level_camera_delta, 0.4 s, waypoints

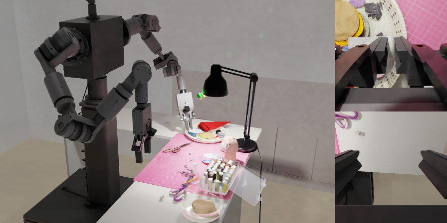R -91 666 1318, 1 100 -1, -30 0 -95, 74. L 126 866 2100, 17 92 -35, -98 11 -19, 9. Camera 922, 0 34 94, 100 0 0

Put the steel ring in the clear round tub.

R515570550500451495475 L499487500500500500517
